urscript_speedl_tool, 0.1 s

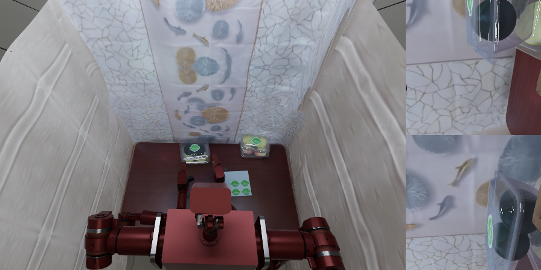R 41 1185 600, -19 1 98, 1 100 0, 73. L -127 1191 549, 0 20 98, 0 98 -20, 73. Camera 1373, -2 84 54, 100 2 0

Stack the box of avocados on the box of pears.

speedl(in_tool([-0.004, -0.003, -0.004, 0.00, 0.00, 0.00]), a=5) # right
rq_move(0) # right
speedl(in_tool([0.000, 0.000, 0.000, 0.00, 0.00, 0.00]), a=5) # left
rq_move(1) # left
